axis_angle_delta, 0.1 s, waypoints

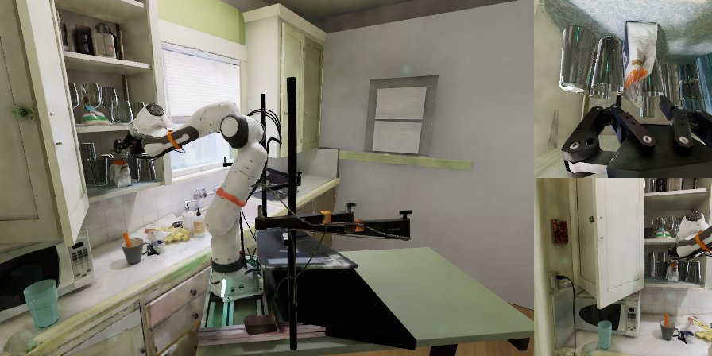R 492 -341 543, 64 -54 -55, 64 76 0, 66. Camera -94 1001 715, -7 -97 -23, -100 8 0

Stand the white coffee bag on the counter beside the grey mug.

position: 3.0 -2.2 -1.6; rotation: -0.55 -0.59 -0.59 2.3; gripper: 6.6
